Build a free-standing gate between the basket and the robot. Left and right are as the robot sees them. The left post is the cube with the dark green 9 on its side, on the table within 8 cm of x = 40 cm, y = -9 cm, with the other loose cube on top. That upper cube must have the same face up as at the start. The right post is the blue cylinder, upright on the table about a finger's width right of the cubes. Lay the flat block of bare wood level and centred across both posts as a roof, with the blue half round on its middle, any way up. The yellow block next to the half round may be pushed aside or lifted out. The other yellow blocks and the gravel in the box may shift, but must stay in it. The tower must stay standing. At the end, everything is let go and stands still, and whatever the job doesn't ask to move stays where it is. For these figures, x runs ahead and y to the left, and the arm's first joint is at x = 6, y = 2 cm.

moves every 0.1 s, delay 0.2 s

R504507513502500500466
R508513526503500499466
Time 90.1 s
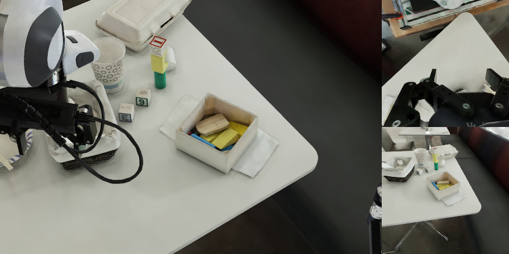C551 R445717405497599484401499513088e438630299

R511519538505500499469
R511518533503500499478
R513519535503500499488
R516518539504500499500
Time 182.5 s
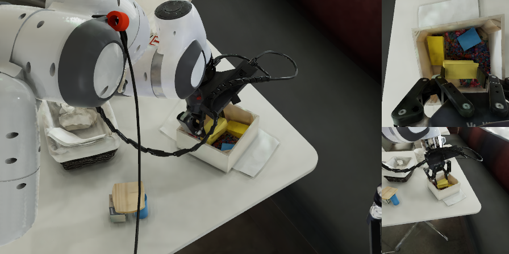C551 R513783476522597501436516425059e454647396

hold
hold
hold
hold
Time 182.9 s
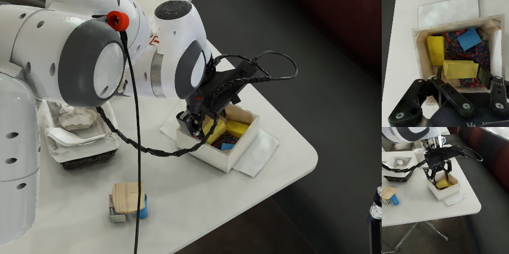C551 R513783476522597501436516425070e454647396

hold
hold
hold
R498500501
R500485499500497501475
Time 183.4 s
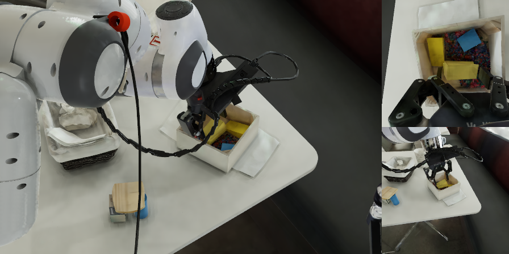C551 R514784476522597501436515425070e455647395

R503470496499495502475
R505470493497490506479
R505474489494486509488
R506483486492483511500
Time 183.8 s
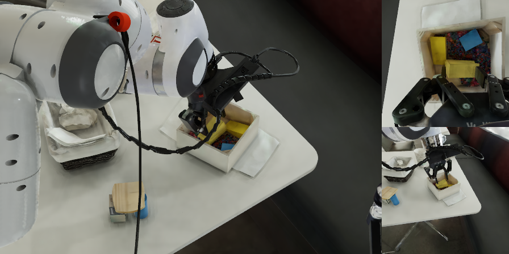C551 R514781476522598502438515423052e455645394

R508490486491481511500
R505496491493486508500
R504498493494487507500
R502500494493488507500
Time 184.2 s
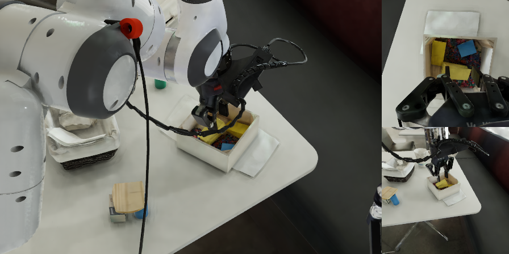C551 R517775472512599498452504412045e459643389

R502500495493487507500
R505500495493487507500
R506501496493487507500
R507503496492488506500
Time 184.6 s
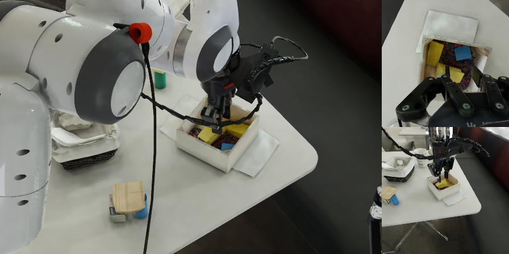C551 R518773469507600493464496407045e462643388

R505504498494491505500
R503506501496494503500
R502506502497497502500
R501506502497499502500
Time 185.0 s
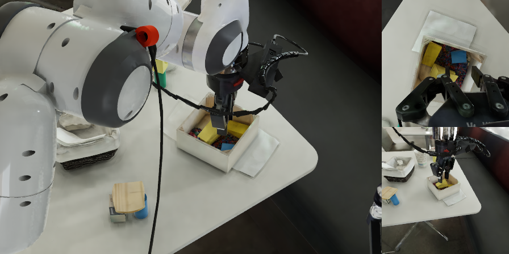C551 R520772468503599489474490404045e464644389

R501505501
R501505501
R501504502
R500503501
